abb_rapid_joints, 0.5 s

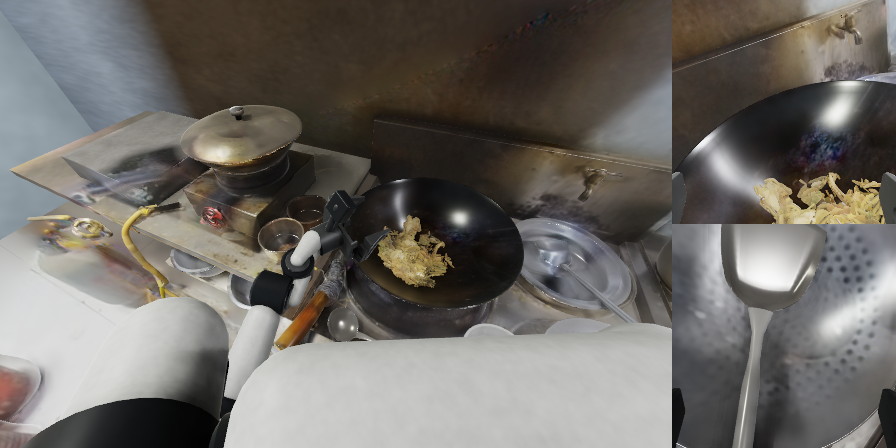R joints 48 -8 98 -135 -10 5 -99, 75 -492 185, 52 -6 -85, 19 -96 19, 89. L joints 30 26 -11 -144 -3 8 -44, 438 -21 300, 50 -87 -1, -85 -48 -22, 89. Torso joints 689. Base. Camera 65 55 678, 68 0 -73, -3 -100 -3
T_ROB_R: MoveAbsJ [47.8,-8.0,97.7,-135.1,-10.1,5.0,-98.9], vmax, fine, tool0;
T_ROB_R: g_MoveTo 89.2;
T_ROB_L: MoveAbsJ [29.6,25.7,-10.9,-144.4,-2.8,7.5,-44.4], vmax, fine, tool0;
T_ROB_L: g_MoveTo 89.5;
Set_torso [689.0];
Set_base [0.0,0.0,0.0];

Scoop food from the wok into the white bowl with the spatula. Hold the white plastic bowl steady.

T_ROB_R: MoveAbsJ [50.1,-5.5,96.2,-134.2,-10.2,14.3,-98.9], vmax, fine, tool0;
T_ROB_L: MoveAbsJ [23.3,24.5,-23.2,-142.2,-3.4,16.6,-41.6], vmax, fine, tool0;
T_ROB_L: g_MoveTo 89.3;
Set_base [0.0,-0.1,0.0];
